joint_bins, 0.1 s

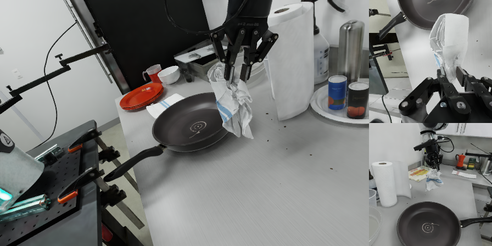R joints -25 39 10 -92 -7 108 91, 562 -173 242, -36 12 -93, 90 -22 -38, 24. Camera 347 -533 429, 17 84 -52, 86 -38 -34

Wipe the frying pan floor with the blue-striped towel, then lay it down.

128 129 128 129 128 128 128 1
